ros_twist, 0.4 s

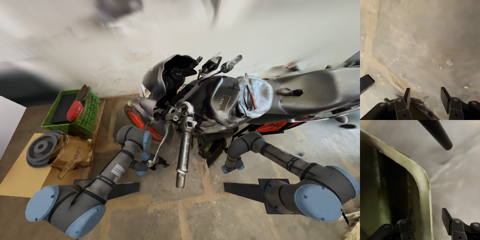R 402 -522 85, 35 6 -94, -70 -64 -30, 51. L 226 145 245, -10 -52 -85, 69 57 -44, 55. Camera 80 -19 1567, 44 2 -90, 0 -100 -2

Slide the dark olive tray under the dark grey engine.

right_twist: {linear: {x: -0.044, y: -0.043, z: 0.086}, angular: {x: 0.00, y: 0.00, z: 0.00}}
right_gripper: {position: 0.050}
left_twist: {linear: {x: 0.000, y: 0.000, z: 0.000}, angular: {x: 0.00, y: 0.00, z: 0.00}}
left_gripper: {position: 0.055}
